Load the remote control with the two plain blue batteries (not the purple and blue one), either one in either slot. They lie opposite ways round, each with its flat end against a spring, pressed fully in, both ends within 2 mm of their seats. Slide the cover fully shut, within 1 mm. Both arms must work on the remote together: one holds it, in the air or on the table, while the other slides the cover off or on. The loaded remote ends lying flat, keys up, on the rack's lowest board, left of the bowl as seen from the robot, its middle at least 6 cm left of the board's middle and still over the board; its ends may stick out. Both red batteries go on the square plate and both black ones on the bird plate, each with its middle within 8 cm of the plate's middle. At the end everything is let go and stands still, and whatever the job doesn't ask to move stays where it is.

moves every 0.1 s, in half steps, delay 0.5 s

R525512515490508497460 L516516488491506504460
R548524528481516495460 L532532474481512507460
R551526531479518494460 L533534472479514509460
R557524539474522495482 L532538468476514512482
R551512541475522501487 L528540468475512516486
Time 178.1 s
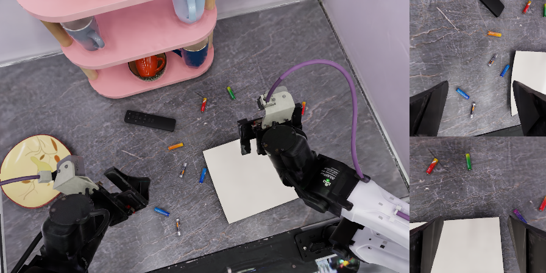C574 R533652301479551583596496527086 L460648261509566574581452533086

R538500540480518505495 L524528476482508513495
R547506540477522506500 L530524475483512516500
R547512538476522506500 L530522475484510518500
R536504535479518507500 L521514485487508515500
R545508540477522508500 L527522479486510519500
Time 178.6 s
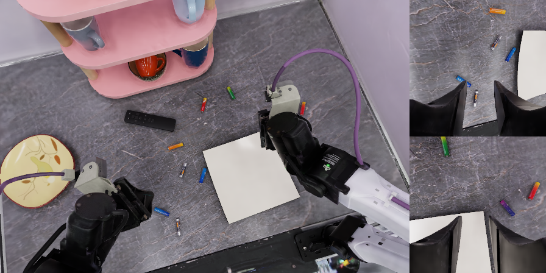C574 R543660306491564576598492518031 L467656255514577563587461529031

R545510538476524510500 L527526477486510521500
R534502535483520510500 L521516485491508518500
R543508537478524510500 L527524479488510521500
R543510537476524510500 L526524480487510523500
R531502536483520510500 L520516487492506521500
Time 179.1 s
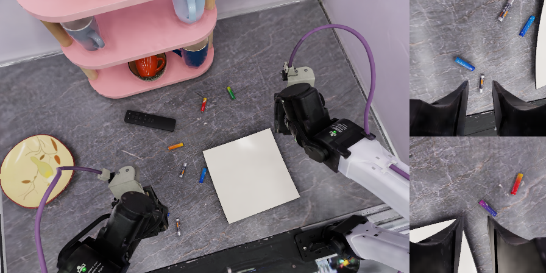C574 R554666312501575566600493505031 L474664248513586549593473523030

R540504536482524512500 L523520484492510521500
R534504526482520512500 L516516486494506521500
R534502533484522512500 L518516488496508522500
R527498529489518509500 L514510494497506518500
R521498521491516508500 L501500502501500511500
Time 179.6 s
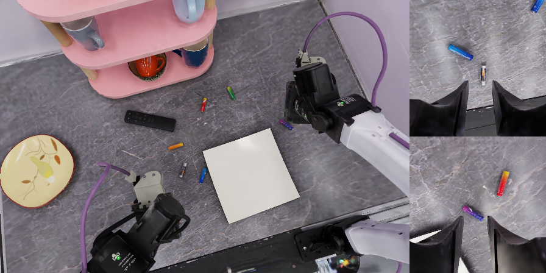C574 R564671319508585552600496491031 L482671242507592538598487513030

R515494519491514508500 L495490509504496507500
R516492523493514509500 L492486512507494506500
R520492524493514509500 L494486513507494504500
R517494519494514507500 L492488512505496504500
R515492519496512507500 L492488512505496504500
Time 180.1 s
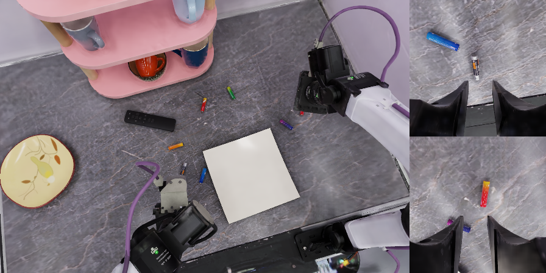C574 R570674322509591541598498481031 L486676237501595532600497506030

R513492520496512507500 L495488509505498504500
R513492518496512505500 L496490507
R510490517498510506500 L497496503
R506488514501508504500
R502486513501506502500
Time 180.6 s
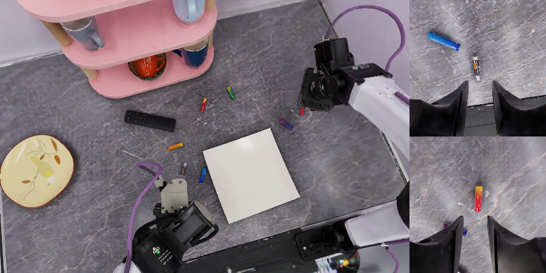C574 R573676324509593536597499476031 L485676238500594533600498507030

R502484515503506503500
R502484515503506503500
R502484515503506503500
R502486513503504503500
R504492507
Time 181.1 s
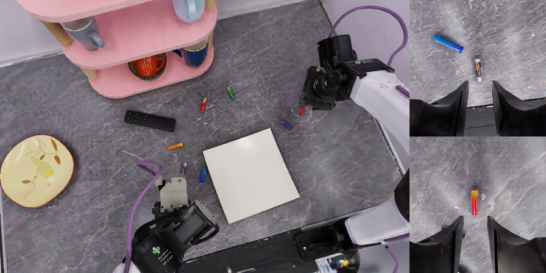C574 R575677324509594533596500474031 L485675239498594535600499508030

hold
hold
hold
hold
hold
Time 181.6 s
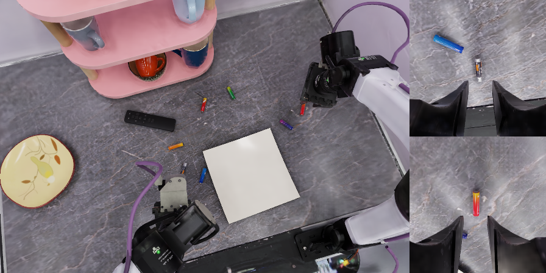C574 R575675326508594534596502471031 L485675239498594535600499508030

hold
R499516502 L498516501498494499500
R499530502501502498500 L498530501498490499500
R499536502 L496536501498488499500
R500542500 L494544500498488501500
R501542496 L494544500498490501500
R502542492 L493542502498490501500
R502540492 L493538504499492502500
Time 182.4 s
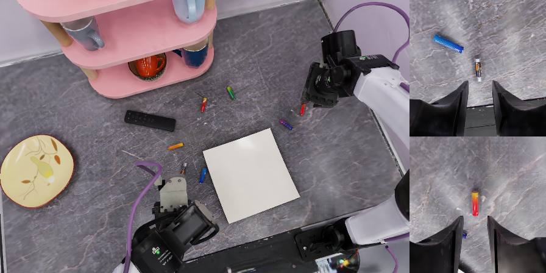C574 R575675326508594533596502471031 L485675239498594535600498509030

R502538492 L493536504499494502500
R503538490 L493534504
R503538490 L493534504
R503534490 L493530504
R503528490 L491526502
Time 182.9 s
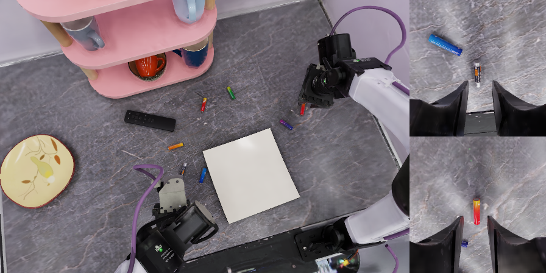C574 R575680327508594534596502471031 L485680239497594534599498514030

R503522488 L491522502
R503520488 L489520501
R504518487 L487518501496496505500
R504518487 L488518499496496505500
R504516487 L488516499496496505500
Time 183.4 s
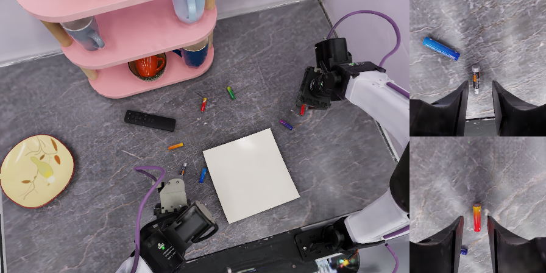C574 R575683328508594534596503471031 L485683239498594535599497515030

R502508494 L492510498
L496502501
hold
hold
hold
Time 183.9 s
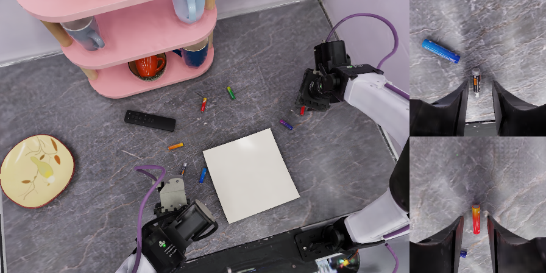C574 R575685326508594533596502471031 L484685239496594533599498516030

hold
hold
hold
hold
R501500498500500500470 L498502499500502500469
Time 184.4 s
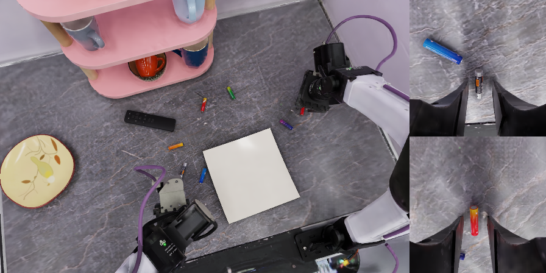C574 R576685326509594534595501470030 L484685239496594534599499517030

R501500498500500500470 L498502499500502500469
R501500498500500500481 L499502498499502502480
R499500498499500502492 L497502495499502502491
R499500498499500502492 L497502495499502502491
R499500498499500502492 L497502495499502502491
L497474495497506503491
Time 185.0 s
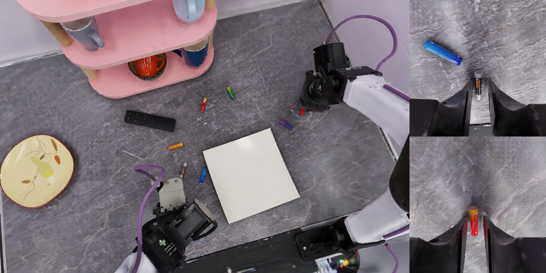C574 R576686326510594534595501470009 L484685240496594534598498517009

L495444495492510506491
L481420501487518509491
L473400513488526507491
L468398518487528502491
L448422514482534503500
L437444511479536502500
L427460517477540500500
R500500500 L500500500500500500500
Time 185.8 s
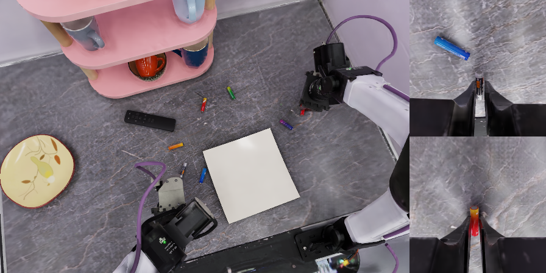C574 R576686326510594534595501470009 L481679241492595531599504513000

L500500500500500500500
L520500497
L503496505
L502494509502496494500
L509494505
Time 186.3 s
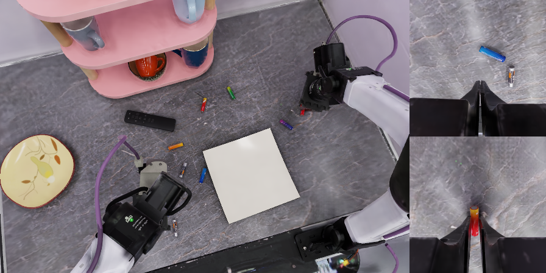C574 R576686326510593534595501470009 L466672245488597522599511504000

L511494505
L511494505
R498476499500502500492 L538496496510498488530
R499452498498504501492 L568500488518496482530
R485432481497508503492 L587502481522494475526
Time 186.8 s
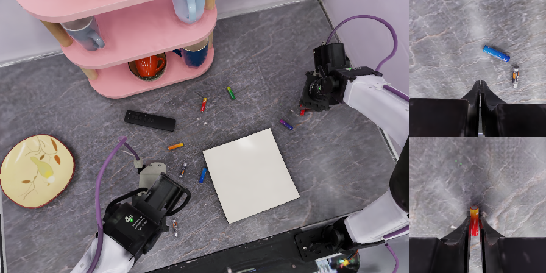C574 R576686326510593534595501470009 L468673243487597523599512503000

R470412473497512503492 L590502478525492472500
R468412481503512503492 L567498490522488475500
R454424472506514502492 L543496502516488480500
R446444462504516501492 L524494509512490489500
R445460451502518501492 L514494510509492492500
R446472443501520498492 L509494507505496495500
R450482436501522496492 L507494506505496497500
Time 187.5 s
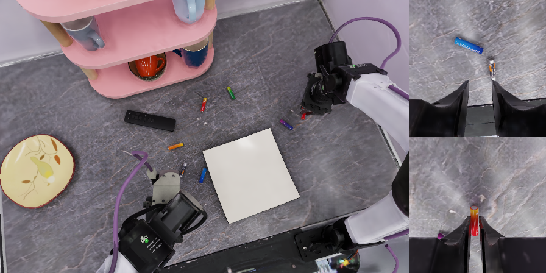C574 R573680321508596528594502467009 L480674239497595531600502503029

R456490435500524494492 L505494504
R455490437502524492492 L505494504
R455490439505526491492 L503494505
R458490442505524491492 L501496502
R457490440507524491492 L501496502
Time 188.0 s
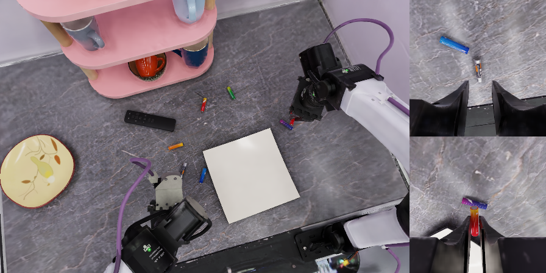C574 R561673311506596526592505462009 L483674239500594533600498507029

R457490440507526491492
R460490443509526490492
R458492442509526490492
R460494443511526491492
R464496444512524489492
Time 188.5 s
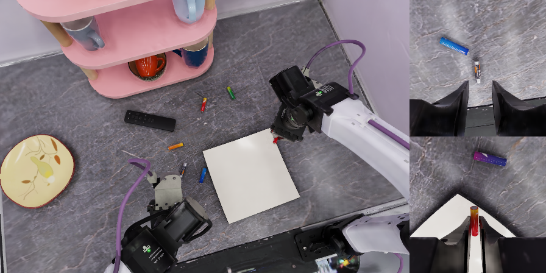C574 R549673298509597523589503455009 L483673240500594535600497508029

R470508452513524489492
R477518462513522489492
R487524473513522489492
R492526483512518489492
R494524490512516489492
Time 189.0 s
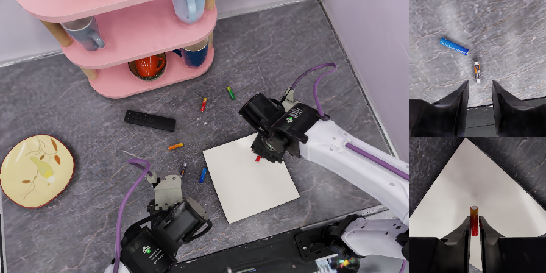C574 R537674285512597523585502448009 L483673240500594535600497508029

R500526500511512491492
R504524507511508491492
R507524512510506493492
R506522516512504493492
R504522514512504493492
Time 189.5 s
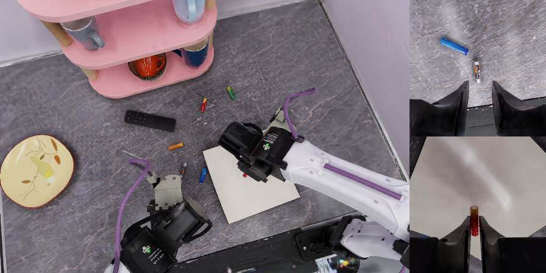C574 R531677276515596524581502441009 L483673240500594535600497508029

R504522514512502493492
R504518516510502493492
R504512516510500493492
R506506516510500493492
R506504514510500493492
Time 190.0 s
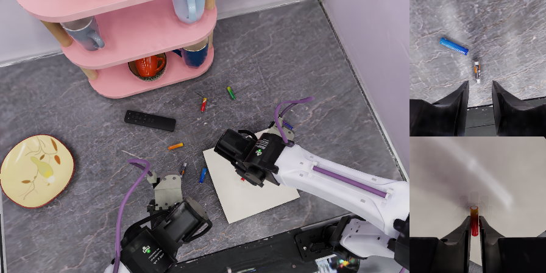C574 R531681275517596523579501438009 L483673240500594535600497508029

R506504514510500493492
R508504515510500493492
R507504512508500494492
R506502508505500495492
R503500503
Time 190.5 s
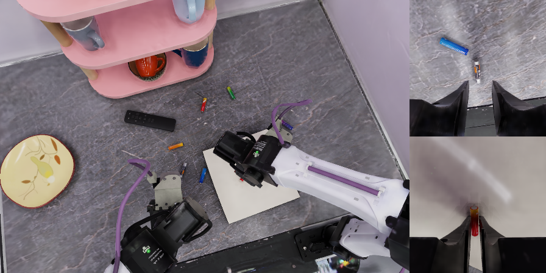C574 R531683275518595524578501438009 L483673240500594535600497508029

hold
hold
hold
hold
R501500498500500500514
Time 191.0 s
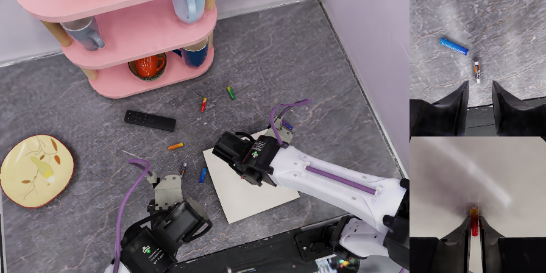C574 R532683277520594528578501438009 L483673240500594535600497508029

R500500500500500500512
R500500500500500500511
hold
hold
hold
R500476500 L499520498500494500500
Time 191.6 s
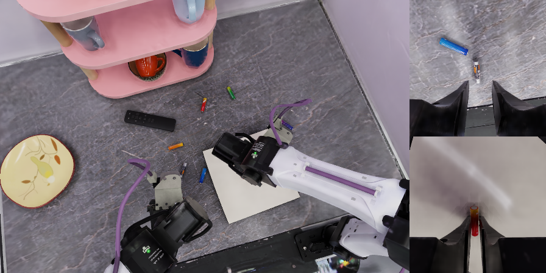C574 R532683277521594528578502438020 L483673240500594535600497508029

R499450502500498500500 L499540496500488500500
R488430520504492501500 L497552495500486500500
R473410542507486504500 L494562492498486501500
R469412549509484505500 L493552494499486502500
R468434562508480502500 L496540499502490501500
R470458570507480498500 L496536501502492501500
R467476580505480495500 L494534498
R458488588508478494510 L492530498
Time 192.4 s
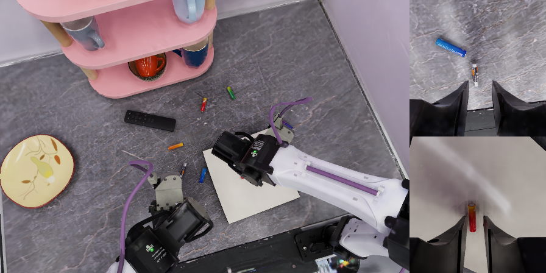C574 R530678278521594529579501439020 L483678239499594534599497512029

R453490591509476496510 L493522496
R453488593511476497507 L490516497
R450488596513476499500 L489516495
R446486601515476500500 L489516495
R446486601515478500500 L490516493
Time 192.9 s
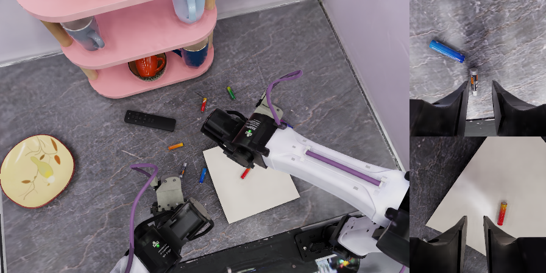C574 R523672289517593534585503447023 L484683240498594534599497515029

R446488603515478498500 L489514495
R448488602515478498500 L493508496
R452486596515478498500 L496504499
R466484576515484500500
R472480569513486499500
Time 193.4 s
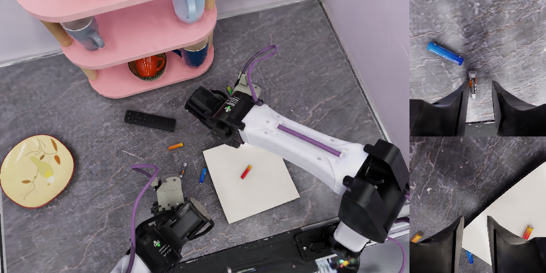C574 R514674303516591538591502458030 L483684240498594534599497516029

R476478562513488499500
R474478563512488501500
R482482555511490499500
R488482549509492498500
R487480546508494500500
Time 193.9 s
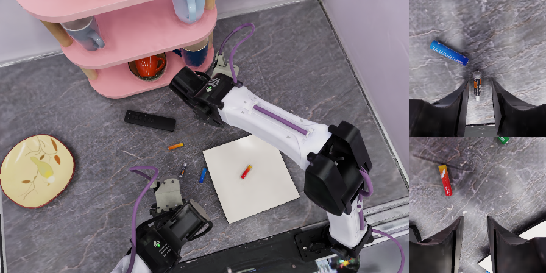C574 R506677315514589544594501467030 L483685239497594534599498516029

R490480543508494500500
R493480540506494500500
R495482538506496500500
R496480536506496500500
R499480531506496500500
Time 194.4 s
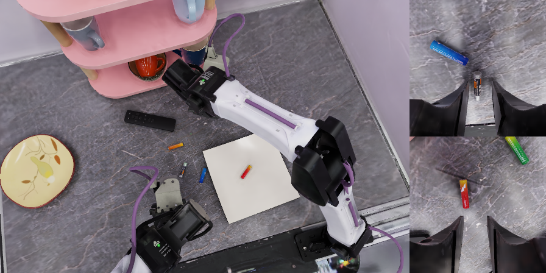C574 R501677322512587548596502472030 L483685239497594534599498517029

R501480525504498499500
R504478524
R502478523
R504480522
R504480522
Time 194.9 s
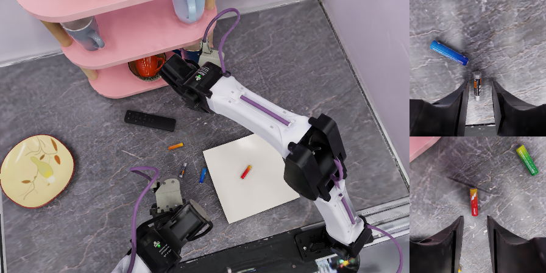C574 R499677325511587549597502474030 L483685239497594534599498516029

R503482520
R502488513
R501496504
hold
hold
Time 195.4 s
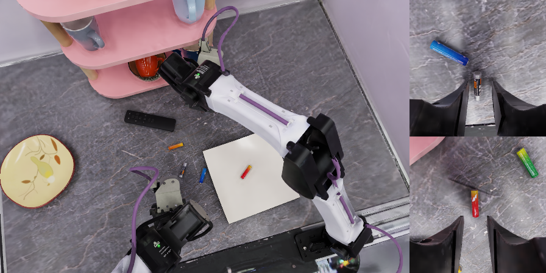C574 R499676326511586549597502475030 L483685239497594535599498516029

hold
R497502497
hold
hold
hold
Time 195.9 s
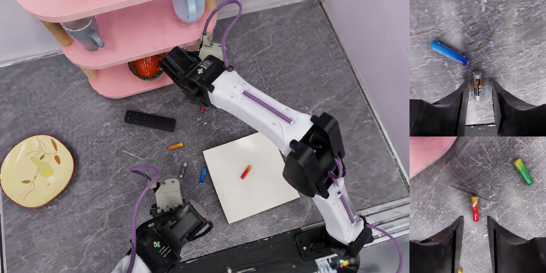C574 R500674328511585551597502475030 L483685239497594535599498516029

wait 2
L500500500500500500470
L500500500500500500470
L502500499501500498480
L502500499498500499492
L502500499498500499492
L502500499498500499492
R500518500502498501500
R500530500502496501500
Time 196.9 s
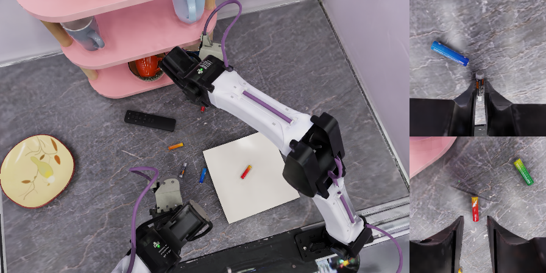C574 R500674328511586551597502475030 L482685239496594535599498516009

R500536500
R499532502
R495522505503496503500
R496522505501494502500
R499526502
R500524500
R499526498
R499528498
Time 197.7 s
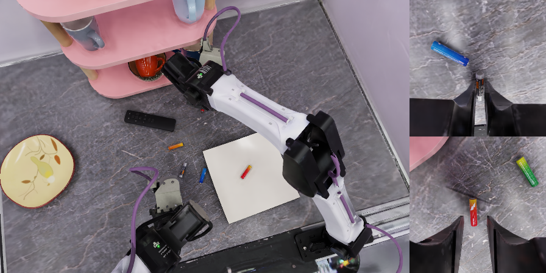C574 R500679328511585551597502475030 L482685239496594535599498516009

R499524498
R499520498
R501518496
R502516494
R502516494
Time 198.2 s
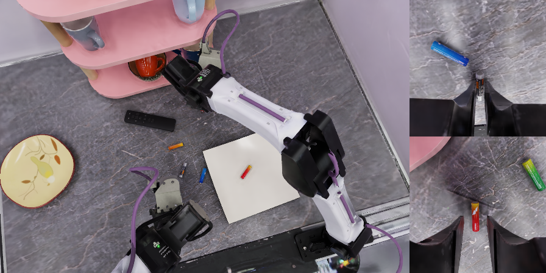C574 R499682329510585552597502477030 L482685239496594535599498516009

R504516495
R502512494
R499508498
hold
hold
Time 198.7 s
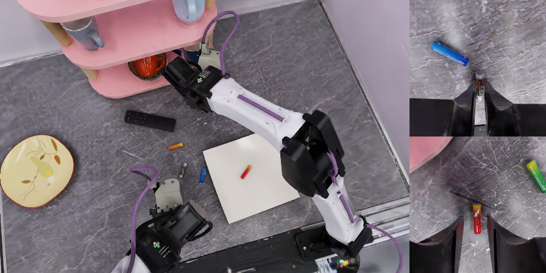C574 R499683329510585552597503477030 L482685239496594535599498516009

hold
hold
hold
hold
hold
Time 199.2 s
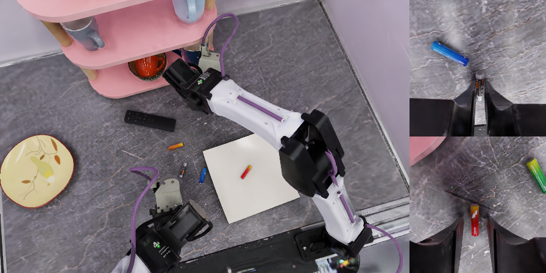C574 R500685328510585552598502478030 L482685239496594535599498516009

hold
R502500501500500500471
R502500501500500500470
R500500500500500500481
R502500501500500500492
R502500501500500500492
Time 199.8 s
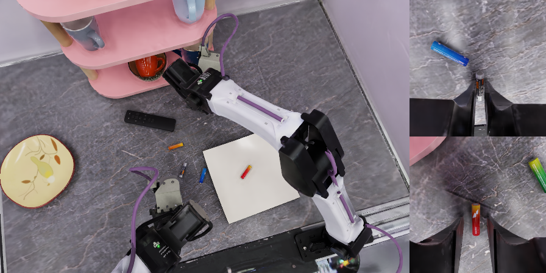C574 R499685328509585551598502478030 L482685239496594535599498516009

R502500501500500500492
L498472499498504501491
L496444501495506505491
L482420505490516507491
L467402513487524509491
L451406513487528511491
R502484499 L426426512485532510491
R503468497 L413446513485538510491
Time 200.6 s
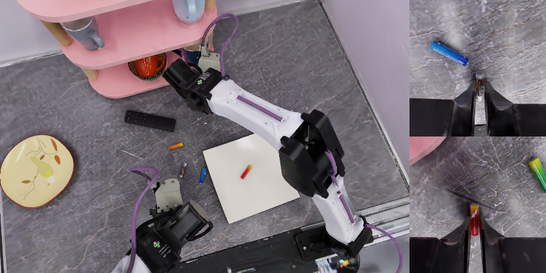C574 R499685328509585551598502478009 L482684239496594533599498516009

R503454497500498500492 L401458518483540510491
R503454497 L430466513490536507491
R511438482500494500492 L437468517493538504491
R517422469502492501492 L434476521494540500491
R522408458503490503492 L419480529492542500491
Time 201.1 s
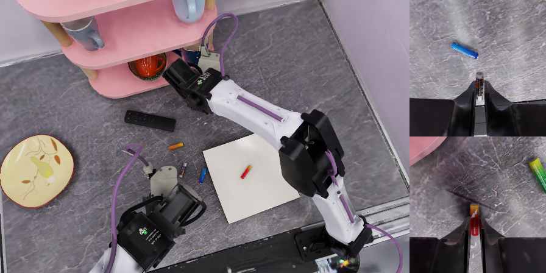C574 R499685328509585551598502479009 L474672244496597524600503506009

R516412467505492504492 L434480529496534501491
R518422459505490505492 L438482528496538499491
R527442449505488504492 L435486529495540496491
R539458430501486502492 L420486533493542496491
R519454449505488505492 L434486529497534497491
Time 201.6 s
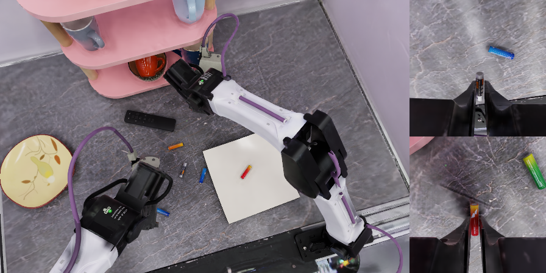C574 R502682325510586549598500481009 L461670247497598517600505493009

R508448457509488511492 L438484528499538496491
R506454456511486512492 L438484528500540494491
R524468438508486509492 L421484536498542491491
R511464455508488509492 L435484529500534494491
R508462459509488511492 L438486526502536492491
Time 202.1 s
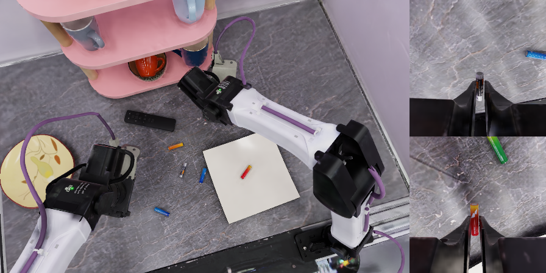C574 R512676314509587548599497486009 L446671252500599511597502477009

R510464457509488511492 L438484526504540493491
R526472439508486509492 L426484535505542489491
R513468454508488509492 L435484529504532493491
R510466457508488509492 L438486528505534491491
R513472456508488509492 L440484527507538490491
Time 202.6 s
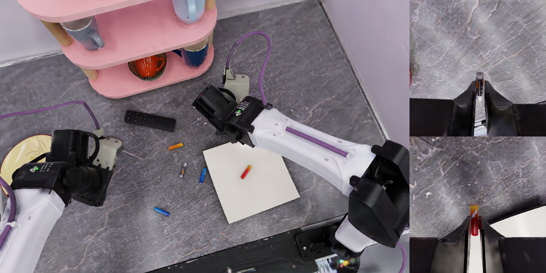C574 R518675306506587549600499491009 L435672257505599509594499465009

R528480439507486506492 L426484533508540488491
R518478453504488507492 L439484524507532491491
R513474456506488508492 L441484525509534490491
R515480454506488508492 L443484525510536488491
R531490436505486505492 L427482531512538487491
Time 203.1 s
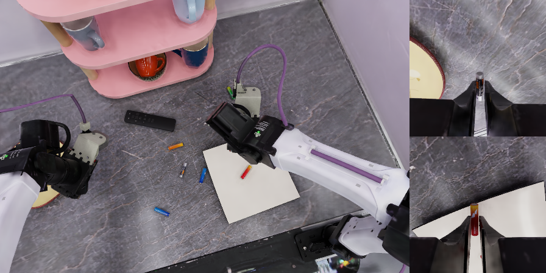C574 R526675294502587550600499497009 L420673263512599508586494450009

R520486452505488505492 L439482524511530491491
R513494460504490507492 L443486519513532491491
R513510462505490505492 L448486523513534489491
R525530449503488503492 L431486530518536488491
R513518462503490505492 L443486523515528490491
